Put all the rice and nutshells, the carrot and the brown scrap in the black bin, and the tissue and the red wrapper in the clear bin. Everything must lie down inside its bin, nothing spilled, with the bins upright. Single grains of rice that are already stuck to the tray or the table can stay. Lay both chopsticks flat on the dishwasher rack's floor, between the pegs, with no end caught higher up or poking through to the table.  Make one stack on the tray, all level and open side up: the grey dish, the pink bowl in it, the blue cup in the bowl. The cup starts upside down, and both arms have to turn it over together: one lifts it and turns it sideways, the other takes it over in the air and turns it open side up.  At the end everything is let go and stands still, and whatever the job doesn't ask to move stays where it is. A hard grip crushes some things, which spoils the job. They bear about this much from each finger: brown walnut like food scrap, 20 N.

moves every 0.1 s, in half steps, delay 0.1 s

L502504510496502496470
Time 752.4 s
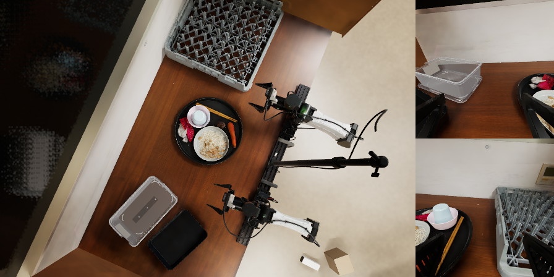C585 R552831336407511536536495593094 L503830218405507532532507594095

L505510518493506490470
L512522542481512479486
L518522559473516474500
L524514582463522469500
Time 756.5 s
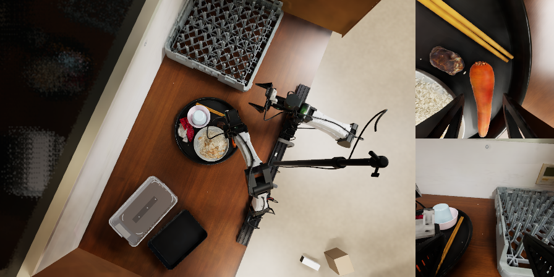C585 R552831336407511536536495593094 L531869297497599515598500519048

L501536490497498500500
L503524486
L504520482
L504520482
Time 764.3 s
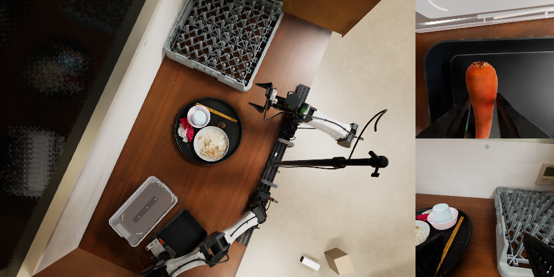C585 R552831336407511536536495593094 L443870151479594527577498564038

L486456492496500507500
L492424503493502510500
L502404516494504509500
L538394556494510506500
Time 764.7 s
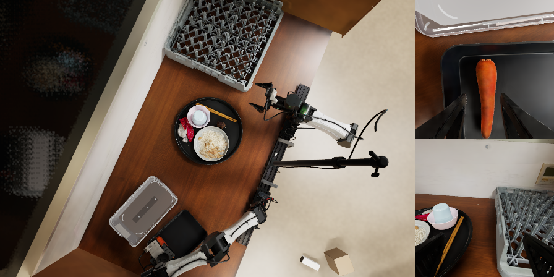C585 R552831336407511536536495593094 L442865150479594526577499564043

L555380587492516509500
L577412622489524506500
L583458642490530502500
L595506646490530493500
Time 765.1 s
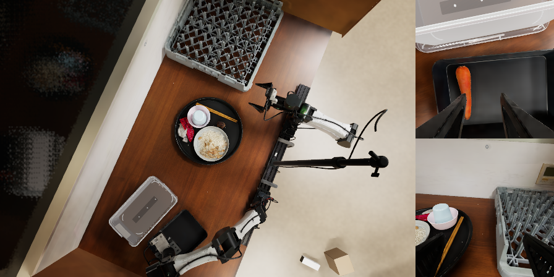C585 R552831336407511536536495593094 L452849164477594526581503558043

L601524640490528490500
L602518636487528493500
L598508634487526496500
L594504633486524497500
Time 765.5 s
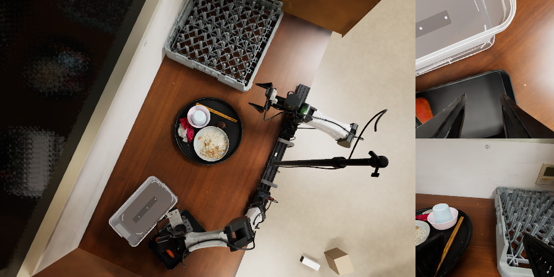C585 R552831336407511536536495593094 L467852189486595527591502542043

L591506633487522496500
L590510632487520496500
L587512632487518496500
L584512632487518496500
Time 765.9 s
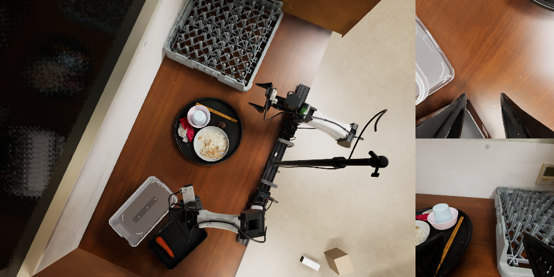C585 R552831336407511536536495593094 L482853217492596525598502521043

L581514632486516497500
L577514630486514497500
L574516630484514496500
L568516631484512499500
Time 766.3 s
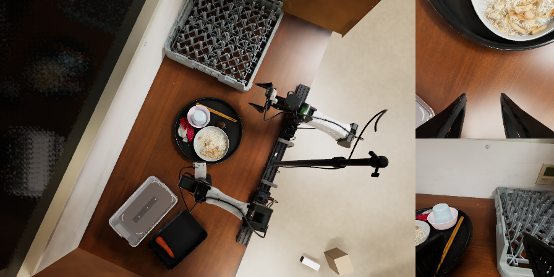C585 R552831336407511536536495593094 L493853239498597522600501506043

L556516635484512499500
L549516639484512502500
L546514642484514502500
L546514642486514503500
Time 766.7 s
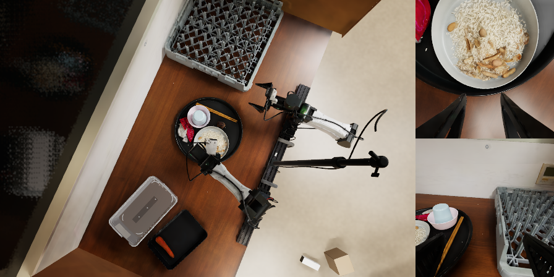C585 R552831336407511536536495593094 L503855265503598517600499490043

L545514644487514504500
L543516637487514504500
L543516631489514506500
L535516604492512506500
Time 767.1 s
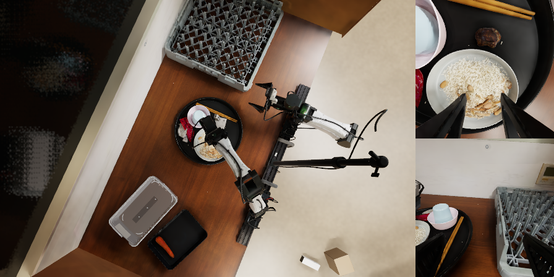C585 R552831336407511536536495593094 L512856290506599512597497477043

L529514579494508506500
L518510545496504507500
L509506525497500509500
L504506507496498507500
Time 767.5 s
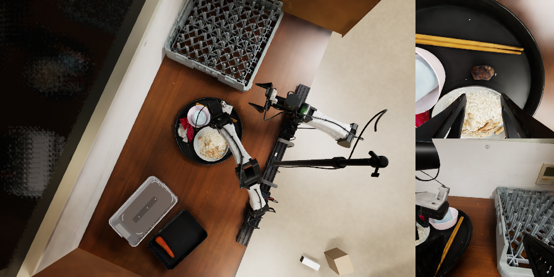C585 R552831336407511536536495593094 L517857303506599511595497470043

L501508501494498506500
L500512497494498506500
L500512500494498506500
L500512497494498506500
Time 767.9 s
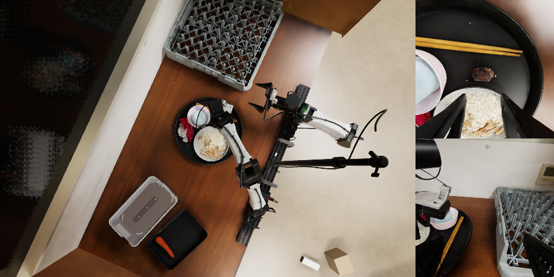C585 R552831336407511536536495593094 L517857304506599511595498470043

L500512497494498506500
L503510497494498503500
L503508497
L500506500
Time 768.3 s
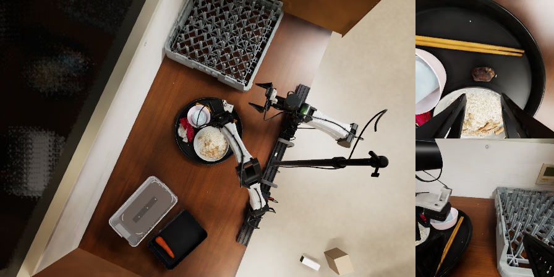C585 R552831336407511536536495593094 L518858304504600509596499471043

hold
hold
hold
hold
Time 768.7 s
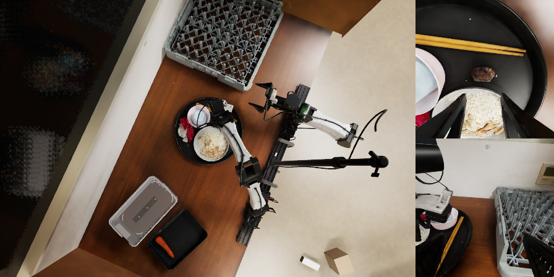C585 R552831336407511536536495593094 L517858304503600508596499471043

hold
L501512499500500500514
L503526497499498499514
L506552494496498499508
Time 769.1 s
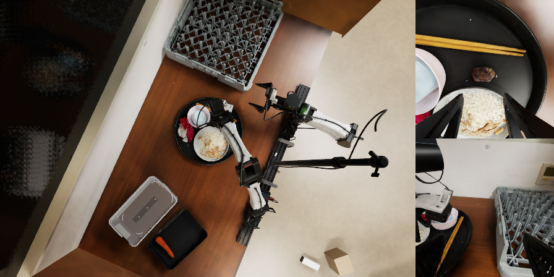C585 R552831336407511536536495593094 L517858304503600509596500471053

L508578491493498496500
L511590489490498496500
L511588489493498496500
L508564491
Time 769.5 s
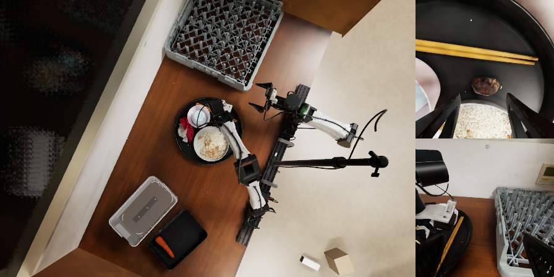C585 R552831336407511536536495593094 L517869306503600509596500473057

L506544491499500499500
L506528491
L507520487
L508516486
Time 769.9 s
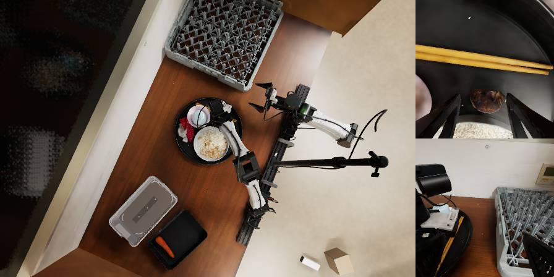C585 R552831336407511536536495593094 L517872307503599510596500473057

L507514487
L507514487
L507514487
L507510490
L504504496
